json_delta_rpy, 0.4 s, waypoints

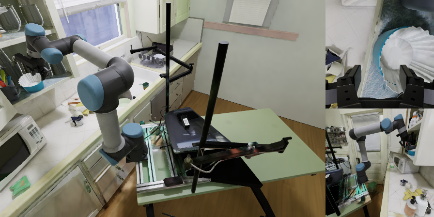R 500 -286 469, 42 -20 -89, 80 -38 46, 47. Camera -62 674 954, -13 -75 -65, -99 17 0

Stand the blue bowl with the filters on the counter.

{"arm": {"position": {"x": 25.9, "y": -13.4, "z": -66.5}, "rotation": {"roll": 3.3, "pitch": 6.8, "yaw": 0.1}}}
